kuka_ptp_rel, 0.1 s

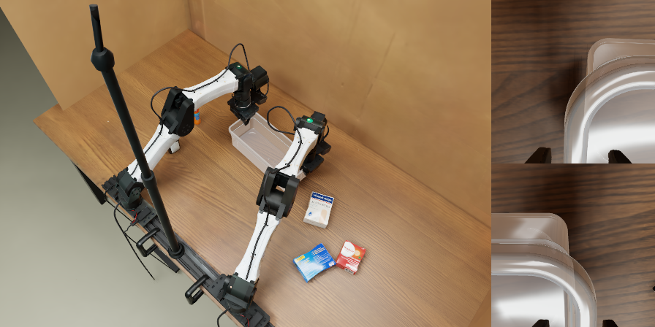R joints 17 144 138 -83 2 21, 475 -117 85, 5 -2 -100, -6 -100 2, 26. L joints -7 144 137 -80 -1 -5, 496 186 85, 6 0 -100, -6 -100 -1, 27. Camera -205 -472 1302, 39 36 -85, 68 -74 0

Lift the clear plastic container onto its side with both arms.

R: PTP_REL {A1 -0.05, A2 0.00, A3 0.02, A4 0.00, A5 -0.14, A6 0.05}
R: GRIP(0.0)
L: PTP_REL {A1 -0.06, A2 0.22, A3 0.47, A4 -0.28, A5 0.06, A6 0.05}
L: GRIP(0.0)
